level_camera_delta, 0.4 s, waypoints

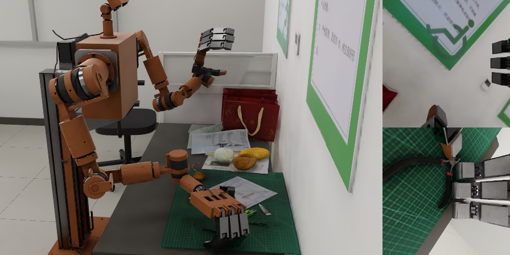R 128 860 1268, -1 100 8, 33 -7 94, 18, tips -137 -59 123, -122 -83 115, -96 -107 114, -72 -131 106. L 168 457 2171, 92 38 -8, 37 -92 -6, 121, tips -131 38 143, -217 178 107, -191 209 105, -162 233 93. Camera 866, 0 34 94, 100 0 0

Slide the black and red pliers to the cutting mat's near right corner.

R494501497500500501499t500501501i500500501m500500500r500500500 L501499503500500500500t500500500i501499501m501499501r500500500
